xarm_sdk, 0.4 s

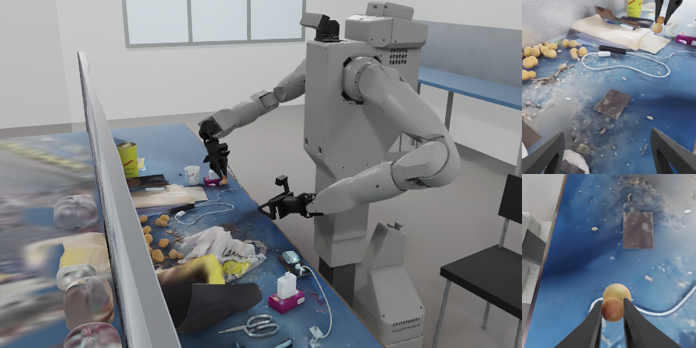R 439 -190 158, -12 65 -75, 99 11 -6, 17. L 375 124 147, 54 -80 -26, -83 -56 -1, 68. Camera 991 1684 879, -33 -88 -34, -93 36 0
right.set_servo_cartesian([439.5, -189.9, 158.3, -175.2, -40.8, 93.1])
right.set_gripper_position(159)
left.set_servo_cartesian([375.4, 123.7, 146.6, -178.4, -75.0, -57.6])
left.set_gripper_position(646)

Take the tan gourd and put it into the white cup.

right.set_servo_cartesian([444.0, -243.8, 157.3, -175.0, -34.8, 91.1])
right.set_gripper_position(135)
left.set_servo_cartesian([375.4, 124.4, 146.6, -178.4, -75.0, -57.5])
left.set_gripper_position(656)
